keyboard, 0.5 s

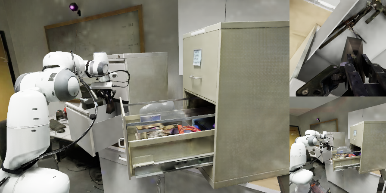R -271 299 1136, 0 97 26, -99 -4 13, 18. Camera 662, -1 24 97, 100 6 0

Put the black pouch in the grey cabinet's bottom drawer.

> a44 f45 w37 k2 q7 l1 x18
